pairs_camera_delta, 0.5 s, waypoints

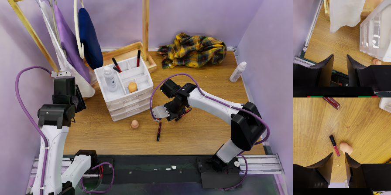R 147 74 955, -16 43 89, -46 -83 32, 28. L -296 27 784, -27 -22 94, 93 -33 19, 32. Camera 958, 0 -50 -87

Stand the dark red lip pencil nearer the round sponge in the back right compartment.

R: position x=+18 y=+22 z=+27 rotation rx=-3.3 ry=+5.4 rz=-8.1 grip=+1 | L: position x=+0 y=+0 z=+0 rotation rx=+0.0 ry=+0.0 rz=-0.1 grip=-1
